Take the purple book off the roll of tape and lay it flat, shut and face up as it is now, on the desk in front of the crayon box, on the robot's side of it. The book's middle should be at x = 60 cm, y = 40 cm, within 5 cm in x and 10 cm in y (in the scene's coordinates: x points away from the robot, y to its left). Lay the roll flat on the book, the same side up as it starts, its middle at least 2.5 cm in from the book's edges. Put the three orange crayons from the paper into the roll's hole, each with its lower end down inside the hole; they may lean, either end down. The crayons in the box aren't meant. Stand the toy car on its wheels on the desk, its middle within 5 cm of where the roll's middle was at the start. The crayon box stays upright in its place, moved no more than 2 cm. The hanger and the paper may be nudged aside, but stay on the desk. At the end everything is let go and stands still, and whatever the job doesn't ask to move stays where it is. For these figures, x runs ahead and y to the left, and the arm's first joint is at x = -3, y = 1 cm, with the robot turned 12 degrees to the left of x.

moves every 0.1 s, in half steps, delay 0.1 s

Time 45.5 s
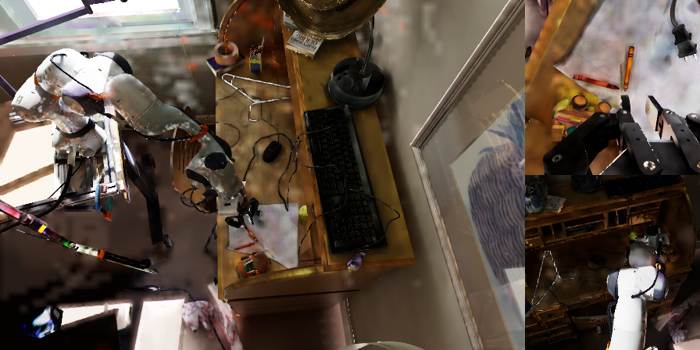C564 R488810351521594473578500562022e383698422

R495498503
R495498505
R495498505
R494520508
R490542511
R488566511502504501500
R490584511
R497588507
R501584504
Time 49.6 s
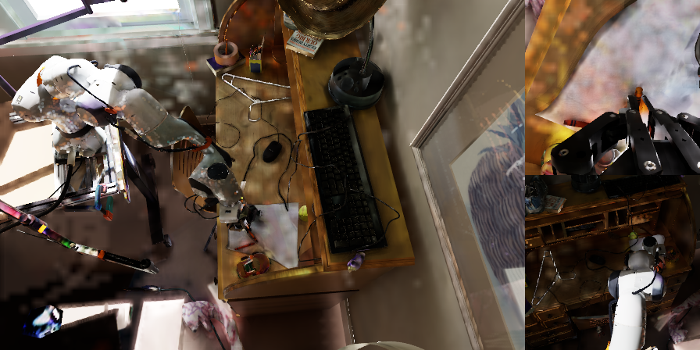C564 R487829353521594473579500561006e387709421

R497480503
R497462503
R495432512500502502494
R490402519503504503494
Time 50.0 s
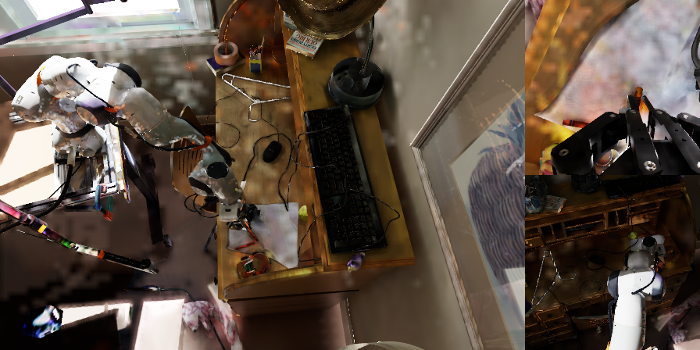C564 R487828354521594473579500561006e387707422

R480388552505508505494
R468386584508512508494
R455392624513516509494
R447398650515520513494
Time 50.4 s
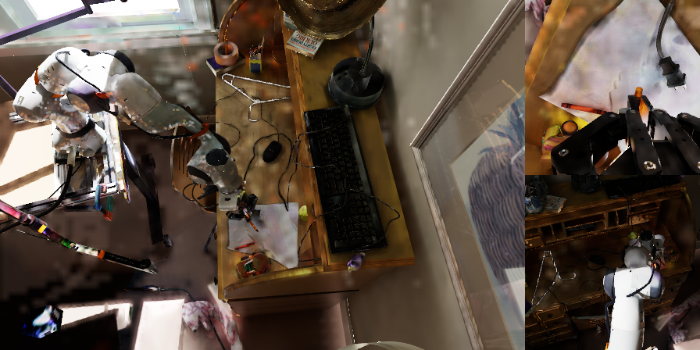C564 R487815362520595475580499561006e384697427

R440406664517522512494
R439412669517524512494
R441420668517524510494
R445428665517526510494
